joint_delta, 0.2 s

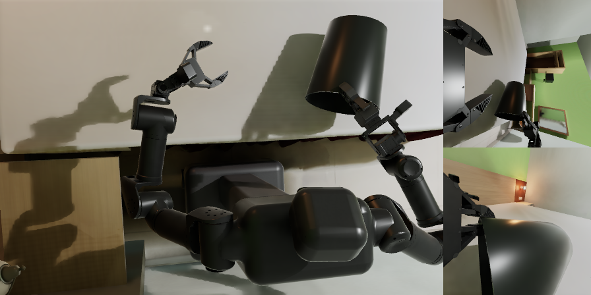R joints 48 -52 -22 -136 -130 9 -16, 388 -261 849, 80 44 -41, -29 -33 -90, 9. L joints -9 33 -8 -99 23 14 -53, 506 135 832, 44 -87 -21, -89 -45 0, 94. Camera 314 363 2147, -7 -16 -99, -5 -99 16

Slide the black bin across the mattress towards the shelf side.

R446541608491497466556491
